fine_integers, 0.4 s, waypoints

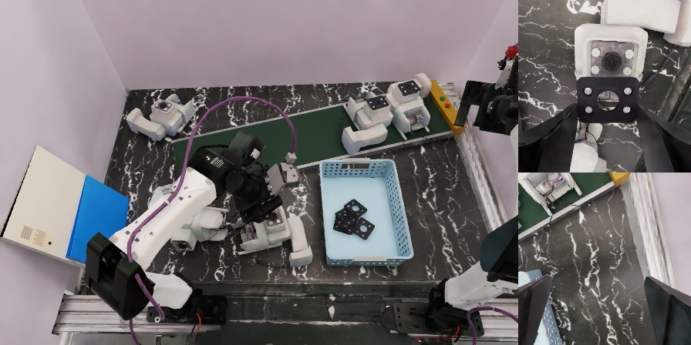R 399 -395 262, 68 -16 -72, -23 -97 0, 89. L 210 126 164, 14 -47 -87, -95 -32 2, 53. Camera -182 65 968, 52 7 -85, 5 -100 -5
39857,-39485,26205,28137,-3250,11431,8914,20965,12589,16363,22538,-16186,5723,5296

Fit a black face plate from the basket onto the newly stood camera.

39857,-39462,26253,28237,-3274,11400,8948,20269,12761,16147,22204,-16274,5670,4546
